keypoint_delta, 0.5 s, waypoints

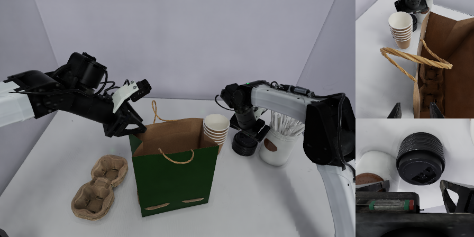R 289 590 600, 39 88 28, -69 8 72, 88. L -87 399 429, 72 64 26, 37 -4 -93, 32. Camera 676, 2 66 75, 100 -3 0

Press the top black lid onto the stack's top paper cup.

R498512492497506514486492517 L516514508500498504503498496
